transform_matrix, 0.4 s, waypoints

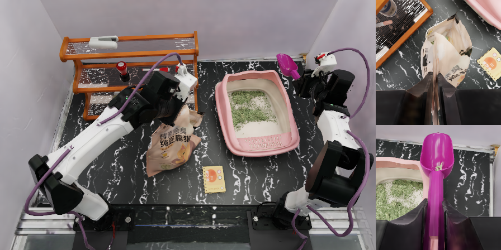R 446 -391 213, 94 20 -29, 19 -98 -4, 20. L 280 58 253, 57 -37 -73, -62 -78 -8, 8. Camera -166 10 934, 51 1 -86, 0 -100 -1
right matrix: 0.291 0.191 0.937 0.446 0.017 -0.981 0.195 -0.391 0.956 -0.041 -0.289 0.213; gripper: 0.020
left matrix: 0.544 -0.617 0.569 0.280 -0.499 -0.783 -0.372 0.058 0.675 -0.081 -0.733 0.253; gripper: 0.008

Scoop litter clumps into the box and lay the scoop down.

right matrix: 0.363 0.266 0.893 0.389 0.086 -0.964 0.252 -0.350 0.928 -0.014 -0.372 0.219; gripper: 0.000
left matrix: 0.556 -0.610 0.565 0.280 -0.483 -0.790 -0.377 0.060 0.676 -0.063 -0.734 0.247; gripper: 0.000
